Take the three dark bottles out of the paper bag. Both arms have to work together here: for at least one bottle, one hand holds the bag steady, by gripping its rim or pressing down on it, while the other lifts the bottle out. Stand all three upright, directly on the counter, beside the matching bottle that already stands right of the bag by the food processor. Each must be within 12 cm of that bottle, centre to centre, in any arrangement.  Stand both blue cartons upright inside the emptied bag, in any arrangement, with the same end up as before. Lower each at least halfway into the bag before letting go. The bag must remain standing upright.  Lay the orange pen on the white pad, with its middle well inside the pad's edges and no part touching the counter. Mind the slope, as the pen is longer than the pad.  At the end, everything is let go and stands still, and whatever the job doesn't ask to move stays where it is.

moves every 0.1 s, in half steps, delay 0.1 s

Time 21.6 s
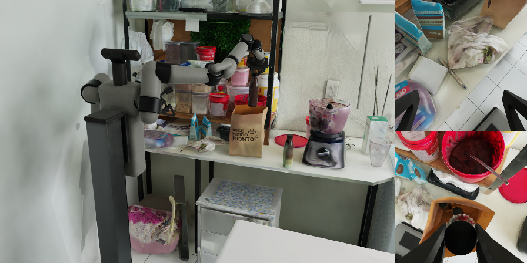C520 R574597732496580560600503501031e513579648 L464651737568567529538500408089e373657699

R506474499504502494490
R504480500
R502490499
R504494498
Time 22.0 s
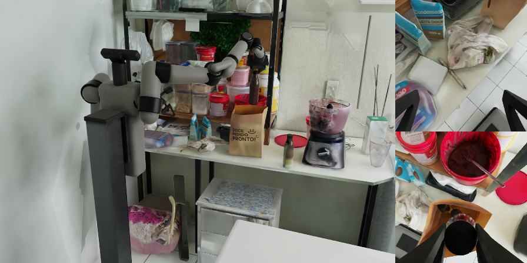C520 R575594732499579561600501501031e513579648 L464651737568567529538500408089e373657699

R504498498
hold
hold
hold
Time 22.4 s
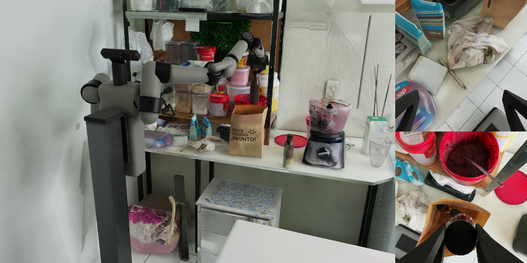C520 R575594732499579561600501501031e513578648 L464651737568567529538500408089e373657699

B503496500
B505492500
B507487501
B508484501
B508483501
B507483501
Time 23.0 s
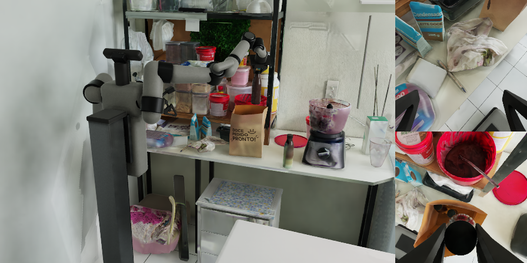C520 R578594732499579561600501501031e516578648 L467651738568567529538500408089e376657699

B507483501
B507483501
B508483501
B508483501
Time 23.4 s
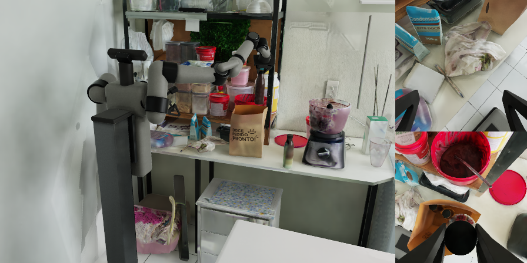C520 R583594732499579561600501501031e521578648 L471651738568567529539500408089e381657699

B508483501
B508482501
B508482501
B508482501
